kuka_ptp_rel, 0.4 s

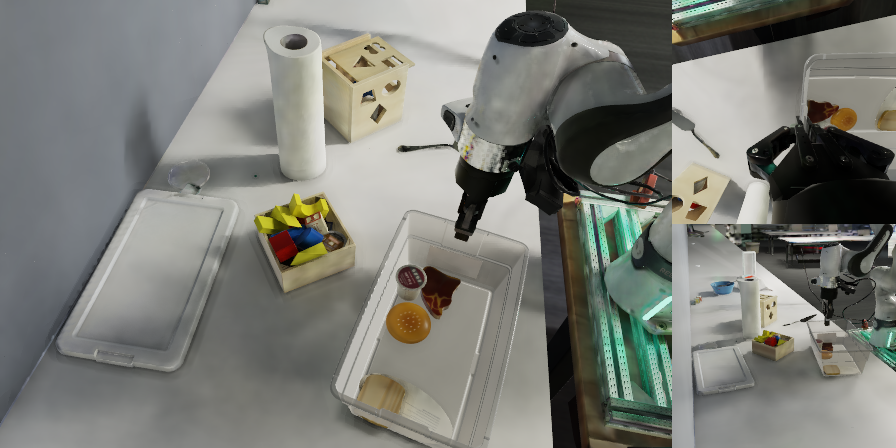R joints 4 -25 9 -159 6 135 20, 358 78 105, 0 1 -100, 19 98 1, 10. Camera 458 595 725, 12 -61 -78, -98 -20 1

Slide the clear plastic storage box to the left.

PTP_REL {A1 2.23, A2 2.14, A3 3.78, A4 1.95, A5 1.26, A6 0.36, A7 5.03}
GRIP(0.0)
